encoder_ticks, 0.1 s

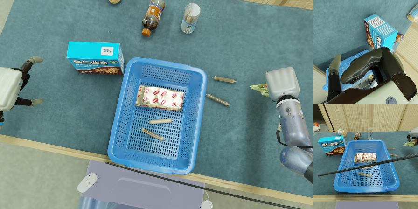R joints 50 -75 6 -74 -36 41 -60, 526 -347 80, 0 0 -100, 94 34 0, 32, tips -29 99 112, -48 125 134, -43 83 84, -52 90 63, -65 85 49. L joints -8 -71 -4 -94 87 83 10, 360 367 181, 46 -52 -72, 86 4 52, 106, tips 14 67 141, 28 160 148, 27 82 90, 50 87 92, 55 81 62. Camera 223 10 805, 22 2 -97, 21 -98 3
2612,1193,2121,1202,1633,2510,1367,32,-29,99,112,-48,125,134,-43,83,84,-52,90,63,-65,85,49,1953,1244,2004,980,3033,2988,2159,106,14,67,141,28,160,148,27,82,90,50,87,92,55,81,62

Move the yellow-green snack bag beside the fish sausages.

2627,1195,2119,1181,1685,2528,1333,18,-29,99,112,-48,125,134,-43,83,84,-52,90,63,-65,85,49,1953,1244,2004,980,3033,2988,2159,106,14,67,141,28,160,148,27,82,90,50,87,92,55,81,62
